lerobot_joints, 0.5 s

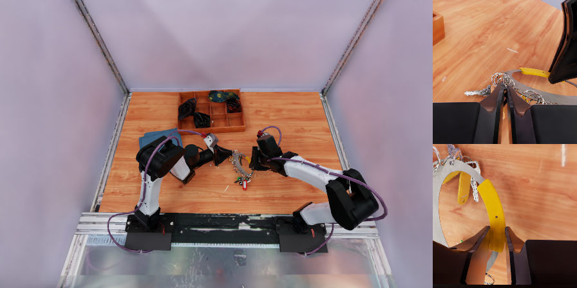R joints 32 79 37 -12 1 28, 254 -128 45, 50 30 -81, 13 -95 -27, 18. L joints -36 118 31 86 28 -15, 303 -22 73, 45 -89 -2, -86 -44 27, 5. Camera -167 19 944, 51 2 -86, 1 -100 -1
{"right_j1.pos": 31.7, "right_j2.pos": 78.5, "right_j3.pos": 36.9, "right_j4.pos": -12.2, "right_j5.pos": 0.9, "right_j6.pos": 28.2, "right_grip.pos": 20, "left_j1.pos": -35.8, "left_j2.pos": 118.2, "left_j3.pos": 31.2, "left_j4.pos": 86.1, "left_j5.pos": 27.9, "left_j6.pos": -14.5, "left_grip.pos": 6}

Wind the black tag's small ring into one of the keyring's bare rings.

{"right_j1.pos": 31.5, "right_j2.pos": 78.6, "right_j3.pos": 36.8, "right_j4.pos": -12.5, "right_j5.pos": 0.2, "right_j6.pos": 27.3, "right_grip.pos": 0, "left_j1.pos": -35.7, "left_j2.pos": 118.1, "left_j3.pos": 30.6, "left_j4.pos": 86.5, "left_j5.pos": 28.0, "left_j6.pos": -14.5, "left_grip.pos": 14}
